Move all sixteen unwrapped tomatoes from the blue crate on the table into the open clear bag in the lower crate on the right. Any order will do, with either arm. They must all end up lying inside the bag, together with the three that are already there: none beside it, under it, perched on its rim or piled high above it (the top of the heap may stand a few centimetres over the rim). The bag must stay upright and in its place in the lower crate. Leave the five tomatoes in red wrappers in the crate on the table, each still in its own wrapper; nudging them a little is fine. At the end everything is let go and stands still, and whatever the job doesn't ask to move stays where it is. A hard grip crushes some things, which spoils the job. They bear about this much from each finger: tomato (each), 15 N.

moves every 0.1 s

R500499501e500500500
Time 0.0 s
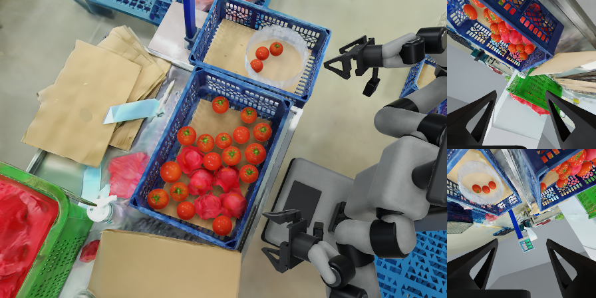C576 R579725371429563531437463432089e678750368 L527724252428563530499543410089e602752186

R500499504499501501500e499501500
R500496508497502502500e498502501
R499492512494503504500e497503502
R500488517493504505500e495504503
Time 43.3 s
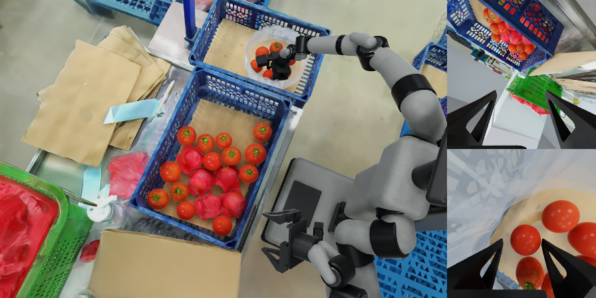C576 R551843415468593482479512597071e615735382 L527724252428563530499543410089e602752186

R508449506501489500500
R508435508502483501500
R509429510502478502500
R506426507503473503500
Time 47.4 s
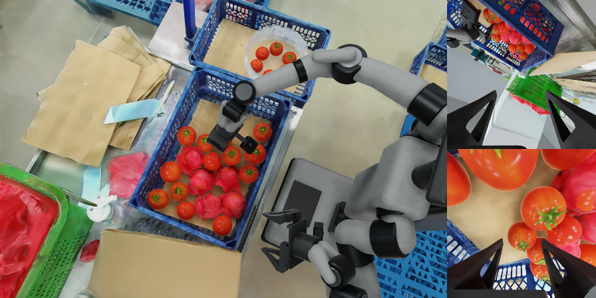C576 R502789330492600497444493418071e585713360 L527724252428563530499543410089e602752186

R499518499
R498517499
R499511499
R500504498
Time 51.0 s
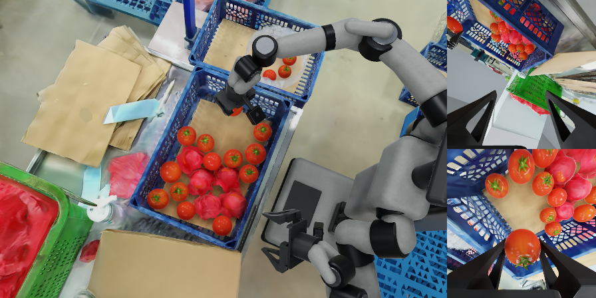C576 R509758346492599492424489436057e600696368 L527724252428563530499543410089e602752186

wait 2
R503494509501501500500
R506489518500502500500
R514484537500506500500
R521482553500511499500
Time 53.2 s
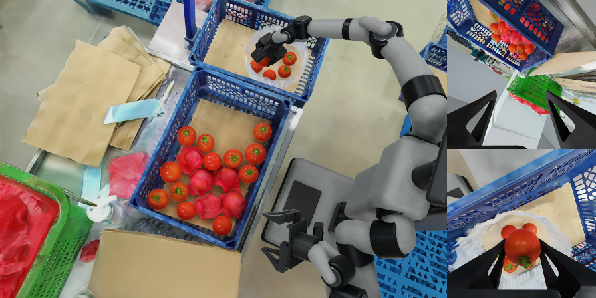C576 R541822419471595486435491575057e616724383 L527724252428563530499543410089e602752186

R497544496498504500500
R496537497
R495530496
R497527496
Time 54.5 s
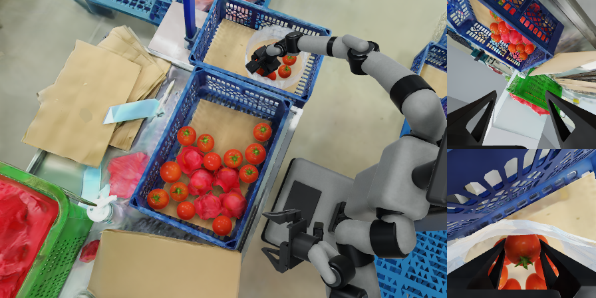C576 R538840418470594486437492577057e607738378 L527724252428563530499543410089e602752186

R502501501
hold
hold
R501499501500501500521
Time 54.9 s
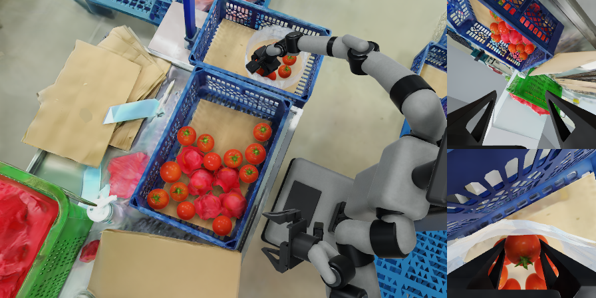C576 R538840418470594486436492577060e607738378 L527724252428563530499543410089e602752186

R501498500500501500521
R502490501500500500514
R503480503
R504458507
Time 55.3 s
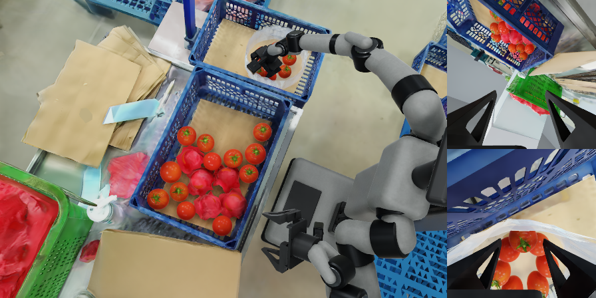C576 R539836416471594484436493576077e610734380 L527724252428563530499543410089e602752186

R507442509501502501500
R507428512501503501500
R508422512501504501500
R508422505499504500500
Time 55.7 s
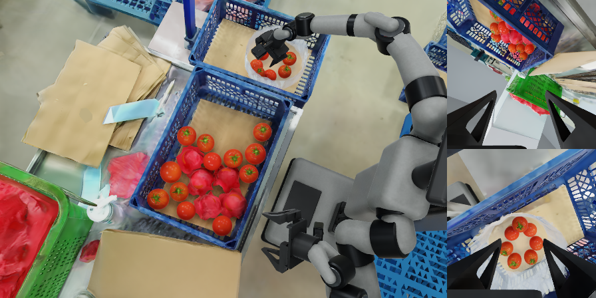C576 R542810418470594485438492578077e621716384 L527724252428563530499543410089e602752186

R506423500498503500500
R502425491498504499500
R498426483498504499500
R490434468496504498500
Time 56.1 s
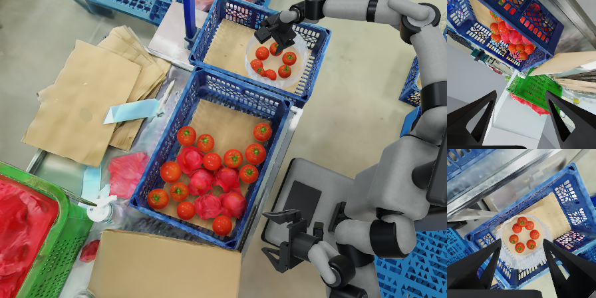C576 R542781414471594484443496582077e628700382 L527724252428563530499543410089e602752186

R483441458496504497500
R478453447495503496500
R473461438494503495500
R472467433493503494500
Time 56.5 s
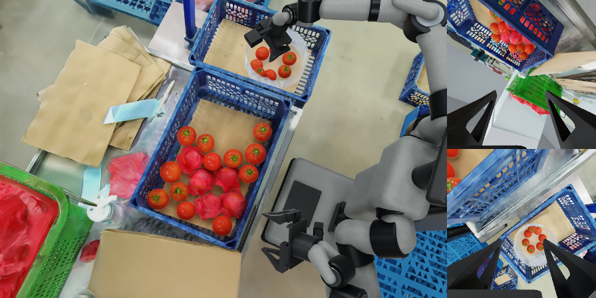C576 R535764395476595480449506586077e625692377 L527724252428563530499543410089e602752186

R471470431493503494500
R472472429493503493500
R474474429494503493500
R475483429494504493500
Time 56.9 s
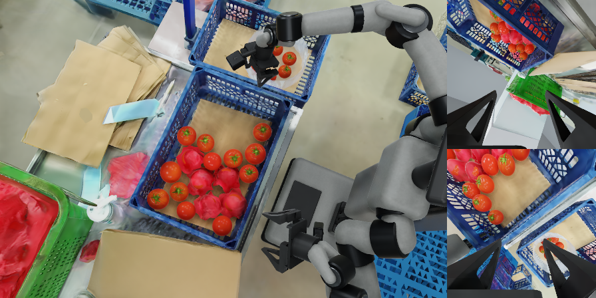C576 R524754367484594471456519588077e612689371 L527724252428563530499543410089e602752186

R477491429494504492500
R478506428494503491500
R478516427494503492500
R481531430494502492500
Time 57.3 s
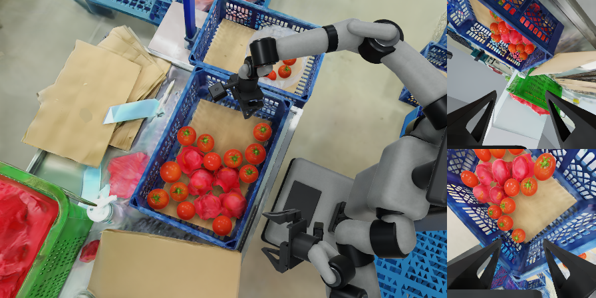C576 R515755341490593465463529588077e596693363 L527724252428563530499543410089e602752186

R484539435495502492500e461519469
R489546448497501494500e470517472
R492549459499500497500
R496537472
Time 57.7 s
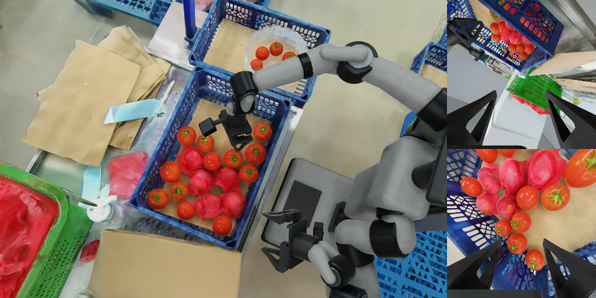C576 R510772321496592462466535587077e585700354 L527724252428563530499543410089e602752186

R501532485
R501517495
R500505498
R501501498
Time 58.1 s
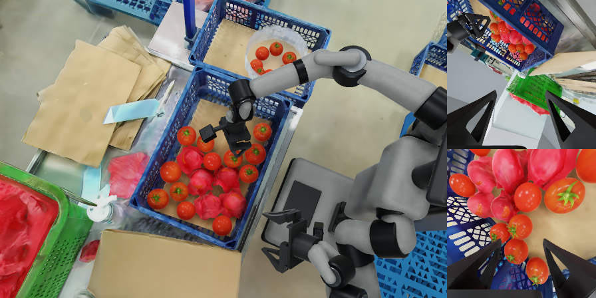C576 R510778320496592461468535588077e583705353 L527724252428563530499543410089e602752186

R500500498
hold
R501500498
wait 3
R500509497500500498500
R500517492501499497500
R501522487501499496500
R503523485501498495500
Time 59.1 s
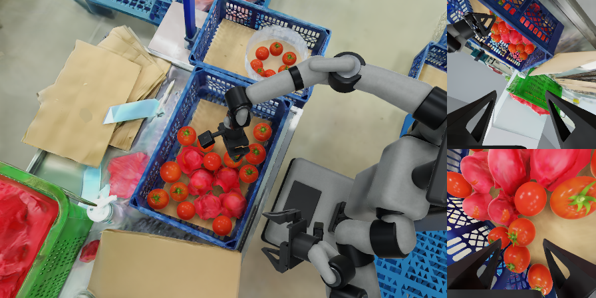C576 R510784317499593462468536588077e580707351 L527724252428563530499543410089e602752186

R502521489501499497500
R502520490
R502518492
R501517493e497505493
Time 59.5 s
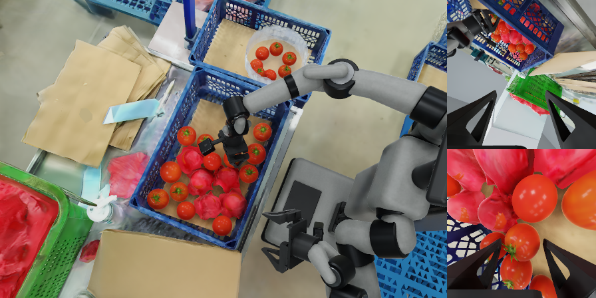C576 R510792314501593463468535588077e578711348 L527724252428563530499543410089e602752186

R501510495e498501494
R500502496
R499497496
R499498497
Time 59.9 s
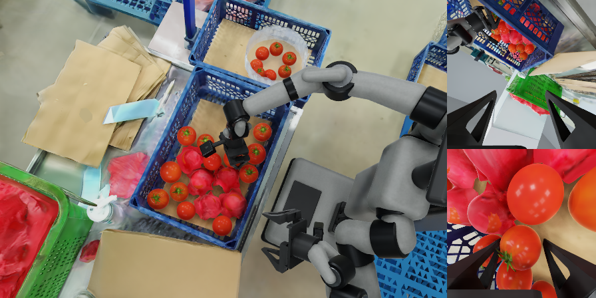C576 R511794314502593464469535588077e578712347 L527724252428563530499543410089e602752186

R499498497
R499498498
R499498498
R499498498
R499499499
hold
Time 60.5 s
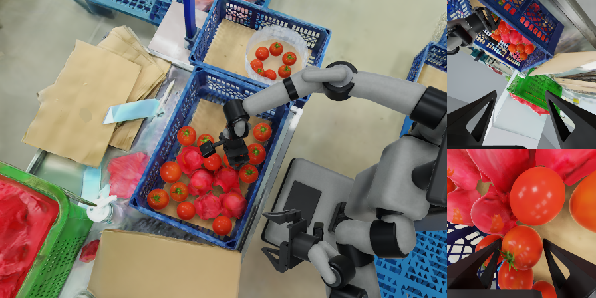C576 R511794313502593463468536588077e578712347 L527724252428563530499543410089e602752186

hold
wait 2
R500500500500500500495
R500500500500500500495
R500500500500500500495
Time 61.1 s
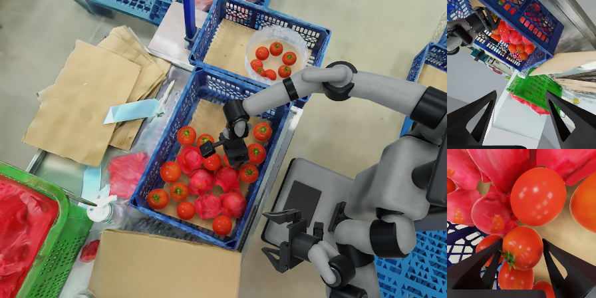C576 R511794313502593463468536588072e578712347 L527724252428563530499543410089e602752186

R500500500500500500495
R500500500500500500495
R500500500500500500495
R500500500500500500495
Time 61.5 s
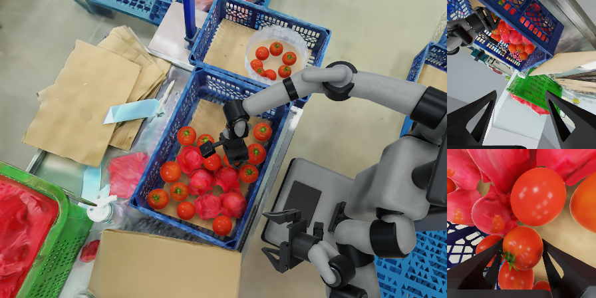C576 R511794313502593463468536588065e578712347 L527724252428563530499543410089e602752186

R500500500500500500495
R500500500500500500495
R500500500500500500495
R500500500500500500495
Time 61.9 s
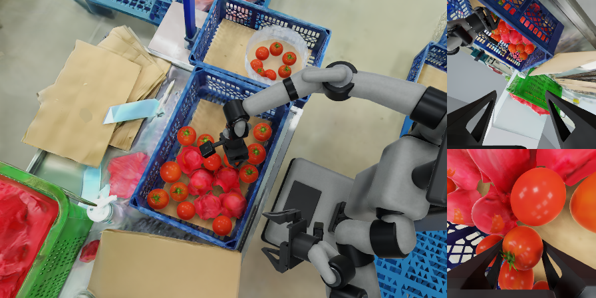C576 R511794313502593463468536588062e578711347 L527724252428563530499543410089e602752186

R500492503500500500508
R500483506
R499467513
R500457519502500500500
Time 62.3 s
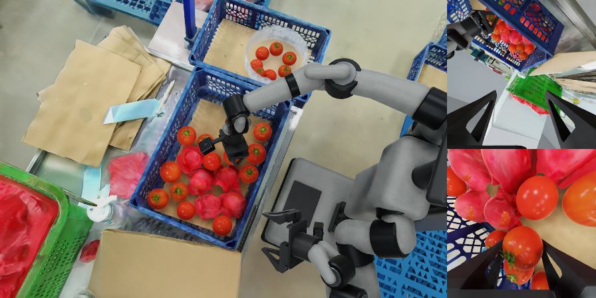C576 R511786315502593462468536588062e579707347 L527724252428563530499543410089e602752186

R501448526504499501500
R502443529504498502500
R506446532504498502500e518461500
R509452535505499501500e520462498
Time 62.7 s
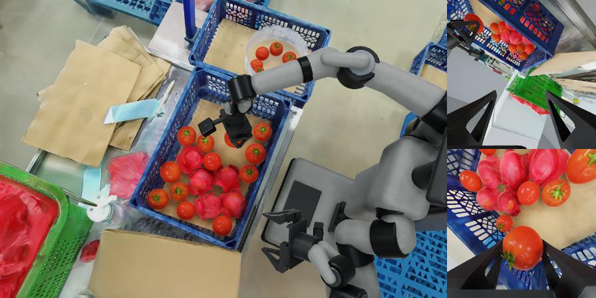C576 R512765325502594466465533588062e584695348 L527724252428563530499543410089e602752186

R510465532505499501500
R510474527504499501500
R508489516
R504498509
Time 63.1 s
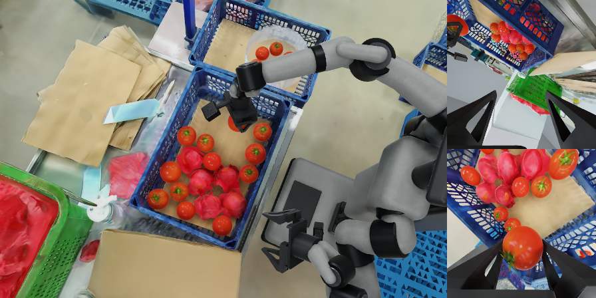C576 R514756333500595469463529588062e589688349 L527724252428563530499543410089e602752186

R503501503
R503501502
R502502502
R502502503
R502501502
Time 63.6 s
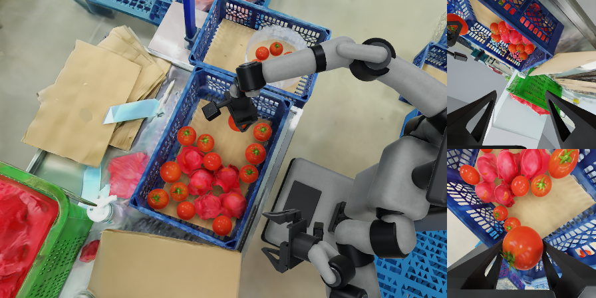C576 R515757333501595469464529589062e590688349 L527724252428563530499543410089e602752186

hold
hold
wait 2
R504494509
R508489517
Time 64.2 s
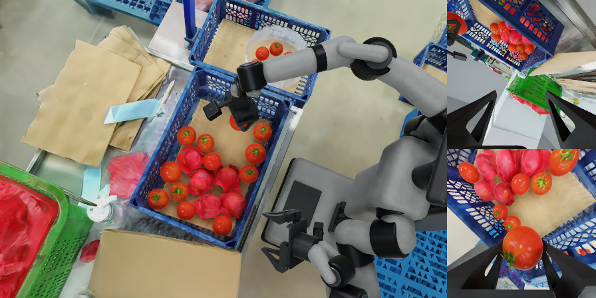C576 R516756335502595470463529589062e591687350 L527724252428563530499543410089e602752186

R516484536
R521482549
R527487562502500500500e531483512
R529492566504498499500e530486511
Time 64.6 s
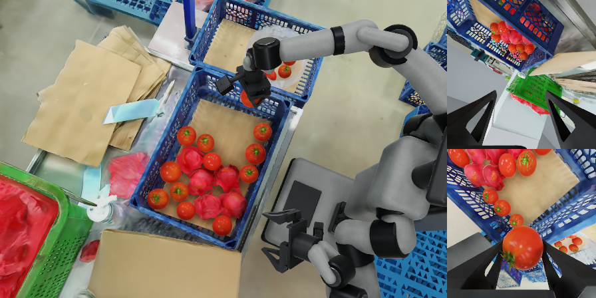C576 R526752355503596472463527589062e601682355 L527724252428563530499543410089e602752186

R531499566506497498500
R530503563505496498500
R533513561506496497500
R534518561507496496500
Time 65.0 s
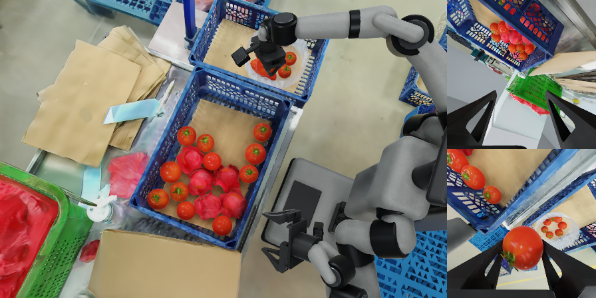C576 R538754381508598482459520589062e610681361 L527724252428563530499543410089e602752186

R535521559507495495500
R534524558507494495500
R534530557507494494500
R535533558507494494500
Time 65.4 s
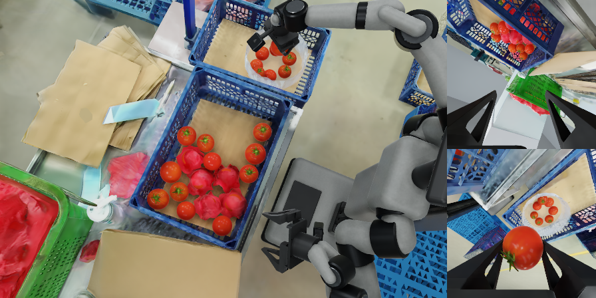C576 R551764403516598494452514587062e614684366 L527724252428563530499543410089e602752186

R532541552507493493500
R530549547508493493500
R526560536507493493500
R522566528506493493500
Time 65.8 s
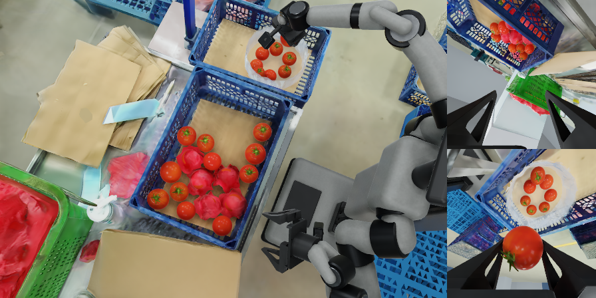C576 R562783421525597506445509583062e613693371 L527724252428563530499543410089e602752186

R519570520505493493500
R516572515505493494500
R510569506504493495500
R509563503503495495500
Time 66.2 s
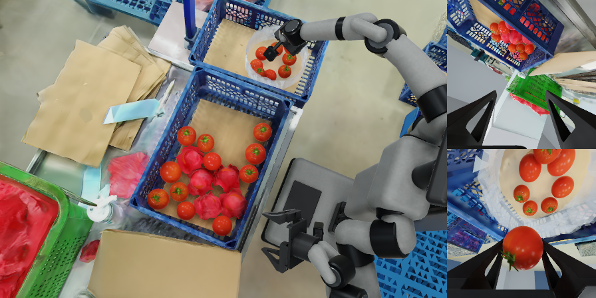C576 R570809428532593516440507579062e607708374 L527724252428563530499543410089e602752186

R507553502502496497500
R503546501501496498500
R501538501501497499500
R502534501
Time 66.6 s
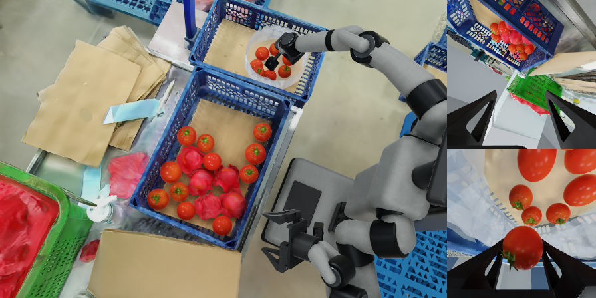C576 R572826429535592520437507577062e603720374 L527724252428563530499543410089e602752186

R501529499
R501525499500499500500
R500521499
R499518499
